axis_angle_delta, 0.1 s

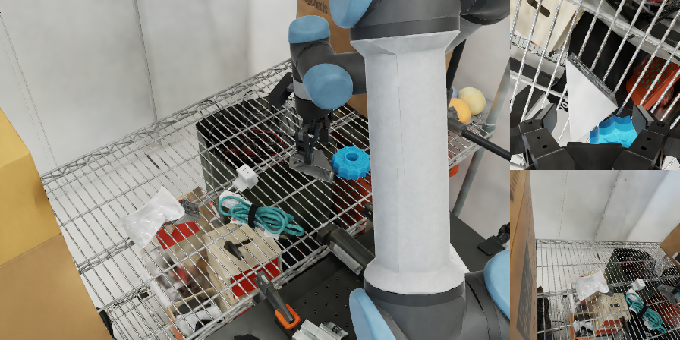R 528 -187 58, -13 -5 -99, 37 -93 0, 75. Camera -61 483 897, 53 -45 -72, -65 -76 0

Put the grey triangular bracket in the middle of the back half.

position: -0.1 0.1 -2.3; rotation: 0.32 0.26 -0.91 0.3
